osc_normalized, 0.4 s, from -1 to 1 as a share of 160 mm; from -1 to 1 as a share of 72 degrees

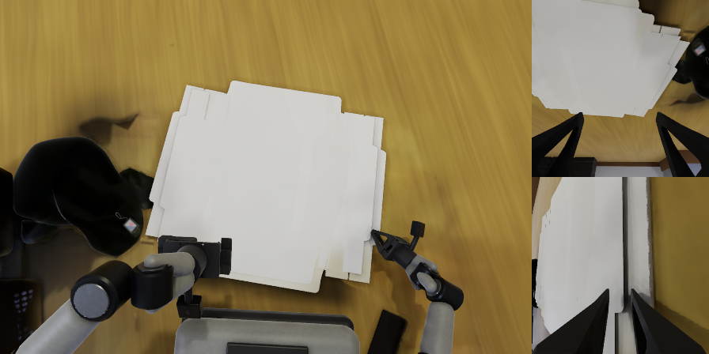R 437 -340 41, 60 49 -63, -10 -74 -67, 26. L 394 145 350, 28 -1 -96, 0 100 -1, 89. Camera 417 14 970, 20 1 -98, 4 -100 0

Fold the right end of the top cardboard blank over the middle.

[0.008, 0.076, -0.077, 0.000, 0.000, 0.000, 0.40, 0.000, 0.000, 0.000, 0.000, 0.000, 0.000, -0.99]
